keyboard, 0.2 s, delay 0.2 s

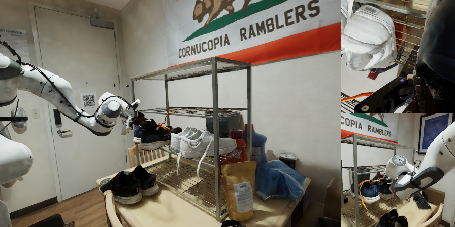R -76 201 898, 78 60 17, -49 42 77, 7. Camera 514, -1 12 99, 100 6 0

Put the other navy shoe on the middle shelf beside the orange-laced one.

> d1 x7
